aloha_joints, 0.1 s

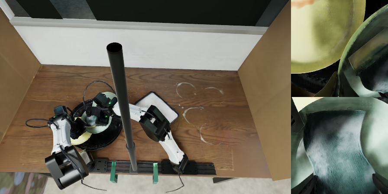R joints 57 124 99 -37 -17 -28, 242 224 92, -1 53 -85, 100 1 -1, 58. L joints 30 63 39 -60 18 -25, 178 294 91, 24 -20 -95, 77 -55 32, 3. Camera -168 -39 987, 55 -1 -84, 2 -100 3
[0.523, 1.097, 0.683, -1.043, 0.308, -0.437, 0.03, 0.999, 2.172, 1.730, -0.638, -0.301, -0.482, 0.61]

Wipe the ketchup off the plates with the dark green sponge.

[0.526, 1.099, 0.684, -1.036, 0.319, -0.427, 0.00, 0.952, 2.238, 1.855, -0.720, -0.314, -0.514, 0.18]
